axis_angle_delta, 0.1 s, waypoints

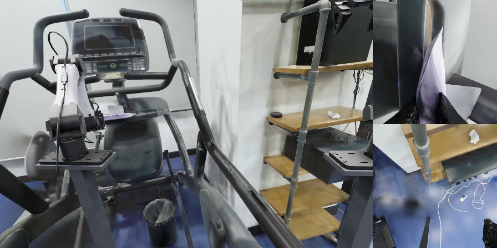R 273 -447 393, 49 -2 -87, -1 -100 1, 94. L 464 621 54, 92 33 -22, 20 9 98, 18. Camera -415 -5 345, 93 15 -35, 13 -99 -7

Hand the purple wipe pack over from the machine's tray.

right position: 0.0 0.0 0.0
left position: -6.4 -2.9 3.2; rotation: 0.69 -0.72 -0.08 1.3; gripper: 0.0
